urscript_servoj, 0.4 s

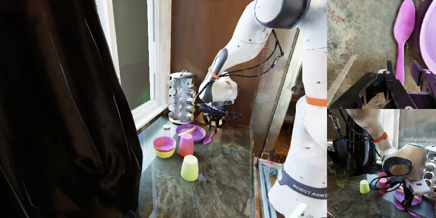R joints 1 14 -42 -145 20 154 41, 328 -321 51, -1 -1 -100, 99 -16 -1, 33. Camera 234 544 534, 40 -83 -39, -90 -44 0
servoj([0.0167, 0.2412, -0.7295, -2.5262, 0.3502, 2.6948, 0.7087])
rq_move(159)

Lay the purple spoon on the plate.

servoj([-0.0143, 0.2590, -0.7045, -2.5056, 0.3906, 2.6924, 0.6551])
rq_move(160)
